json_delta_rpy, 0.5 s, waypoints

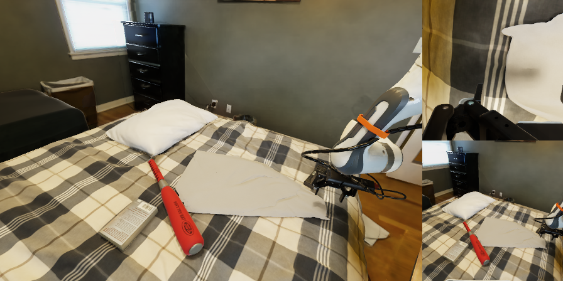R 383 -259 64, -1 0 -100, 88 48 -1, 87. Camera 262 491 648, 65 -56 -52, -63 -77 6

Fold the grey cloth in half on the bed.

{"arm": {"position": {"x": 1.3, "y": -1.3, "z": 2.2}, "rotation": {"roll": 0.1, "pitch": -0.5, "yaw": -1.0}}}
